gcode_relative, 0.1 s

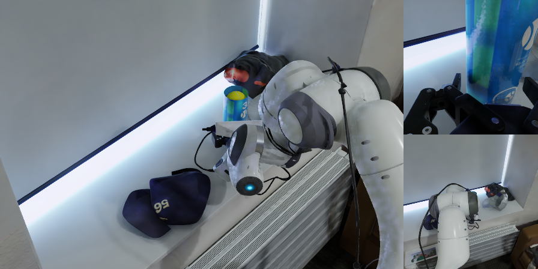R 756 -141 67, 84 -48 -25, -50 -87 -2, 88. Camera -168 588 1081, 63 -41 -66, -55 -84 0

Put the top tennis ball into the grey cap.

G91 G1 X2.7 Y-1.4 Z-0.1
